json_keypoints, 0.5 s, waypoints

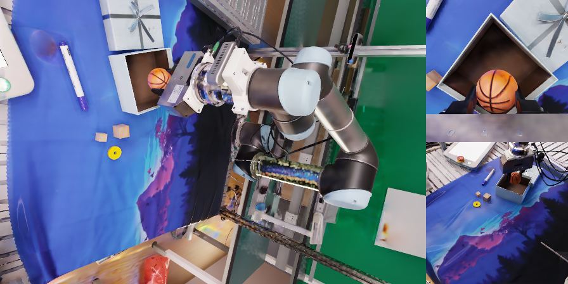R 589 -120 97, 0 0 -100, -41 -91 0, 51. Camera 991 -52 579, -81 11 -58, -59 -17 79
{"arm": {"points": [589.2, -119.1, 216.5, 604.2, -87.4, 96.4, 574.8, -152.0, 96.7]}}

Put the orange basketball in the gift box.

{"arm": {"points": [588.4, -118.4, 175.4, 602.1, -88.7, 55.3, 574.8, -149.0, 55.5]}}
